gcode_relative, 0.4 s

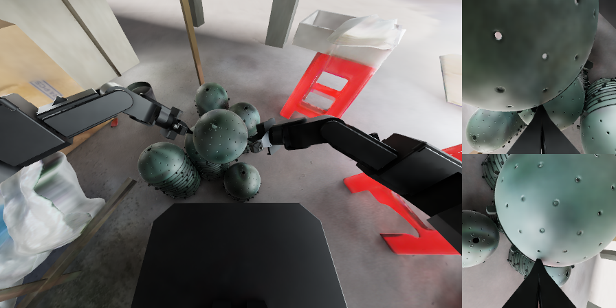R 499 -49 394, 39 66 -65, 66 30 69, 0. L 540 177 379, 16 -58 -80, -73 48 -49, 0. Base. Camera 218 22 771, 50 0 -87, 0 -100 0

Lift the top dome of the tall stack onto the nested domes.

T1 G91 G1 X-12.7 Y-28.2 Z-0.5 A0.7 B2.2 C-0.2 S0.0
T2 G91 G1 X-20.1 Y-26.5 Z1.8 A-0.7 B1.8 C0.9 S0.0
M100 (base) 0.0 0.0 0.1
